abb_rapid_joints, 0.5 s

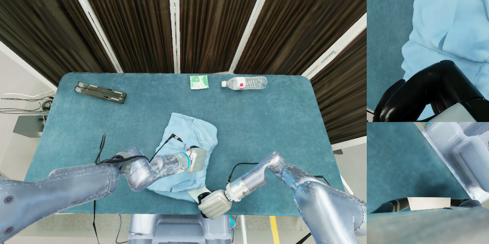R joints 69 -94 -21 -46 -154 81 -8, 216 -111 25, 5 -3 -100, -77 63 -6, 62, tips -20 85 129, -31 137 140, -33 76 90, -45 76 72, -61 78 61. L joints -104 -75 -3 -88 40 -1 64, 364 -3 114, 19 49 -85, -4 -86 -51, 63, tips -3 83 130, 11 137 141, 18 75 89, 32 78 73, 50 79 67. Camera 272 -7 751, 36 1 -93, 2 -100 0
T_ROB_R: MoveAbsJ [68.7,-93.6,-20.9,-46.4,-154.2,80.7,-8.1], vmax, fine, tool0;
T_ROB_R: g_MoveTo 61.7;
T_ROB_R: Set_thumb [-19.9,85.0,128.7];
T_ROB_R: Set_index [-31.4,137.1,140.4];
T_ROB_R: Set_middle [-33.1,75.9,90.3];
T_ROB_R: Set_ring [-44.9,76.1,71.8];
T_ROB_R: Set_little [-60.6,77.8,61.5];
T_ROB_L: MoveAbsJ [-103.6,-75.3,-2.8,-88.2,40.2,-0.8,64.0], vmax, fine, tool0;
T_ROB_L: g_MoveTo 63.0;
T_ROB_L: Set_thumb [-3.1,82.7,129.9];
T_ROB_L: Set_index [10.8,137.0,141.1];
T_ROB_L: Set_middle [17.8,75.3,89.2];
T_ROB_L: Set_ring [32.3,77.7,73.4];
T_ROB_L: Set_little [50.4,78.7,67.2];

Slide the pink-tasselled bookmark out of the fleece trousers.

T_ROB_R: MoveAbsJ [68.1,-92.8,-21.4,-47.5,-154.7,80.4,-8.9], vmax, fine, tool0;
T_ROB_R: g_MoveTo 19.3;
T_ROB_R: Set_thumb [-20.0,84.9,128.8];
T_ROB_L: g_MoveTo 60.4;
T_ROB_L: Set_thumb [-3.1,82.4,130.2];
T_ROB_L: Set_index [10.8,137.2,141.1];
